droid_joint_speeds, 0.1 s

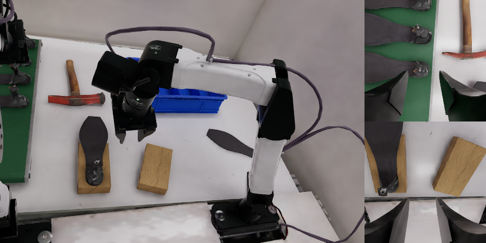R joints 66 111 101 -74 20 62, 175 29 157, 33 -6 -94, 3 -100 8, 40. L joints 3 82 64 -24 6 -6, 389 302 185, 74 -6 -67, 6 -99 15, 46. Camera -267 192 715, 61 -39 -69, -25 -92 30

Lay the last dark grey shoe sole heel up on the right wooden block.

[-0.25, -0.42, -0.54, 0.19, -0.08, -0.60, 0.54, 0.00, 0.00, 0.00, 0.00, 0.00, 0.00, 0.47]
